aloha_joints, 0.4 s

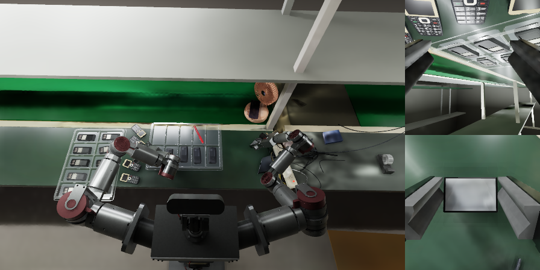R joints 140 -91 -35 -84 -9 111 -78, 522 -348 42, 34 36 -87, 73 -68 0, 50. L joints 1 87 28 -87 -74 111 16, 434 365 89, 39 72 -58, -88 48 1, 69. Camera -163 -8 1319, 50 -1 -87, 1 -100 2
[0.018, 1.524, 0.482, -1.526, -1.300, 1.936, 0.280, 0.83, 2.449, -1.597, -0.603, -1.466, -0.151, 1.933, -1.368, 0.61]

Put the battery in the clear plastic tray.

[0.018, 1.524, 0.482, -1.526, -1.300, 1.936, 0.280, 0.84, 2.466, -1.593, -0.614, -1.477, -0.163, 1.953, -1.361, 0.54]
